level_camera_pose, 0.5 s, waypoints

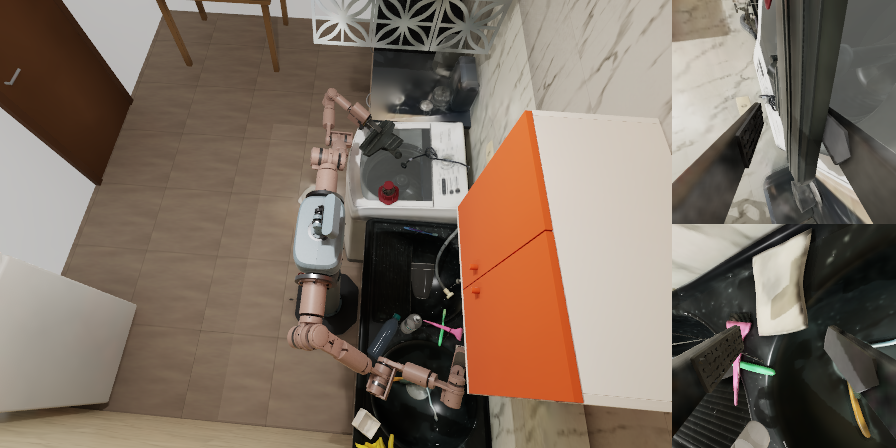R 550 1750 93, 34 90 26, -24 35 -91, 81. L 229 1672 1276, 77 31 -55, -19 94 27, 49. Camera 1826, 0 92 39, 100 0 0
R638938273534590526476535409081 L557918569577531445481594527049

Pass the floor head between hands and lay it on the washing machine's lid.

R637938273533591527475535410082 L552930573573546449465588531050
